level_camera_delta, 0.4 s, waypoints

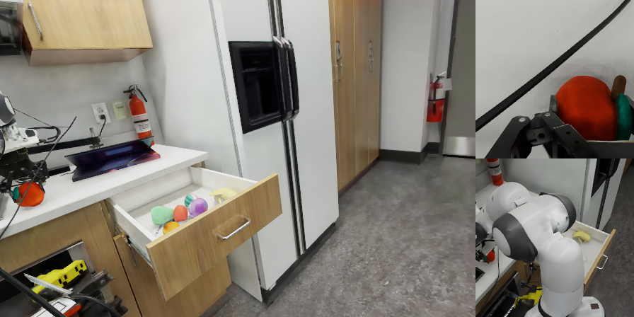R -697 224 667, 1 100 1, -73 2 -69, 65. Camera 458, -5 29 96, 99 15 0

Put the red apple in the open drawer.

R496505504499500500452
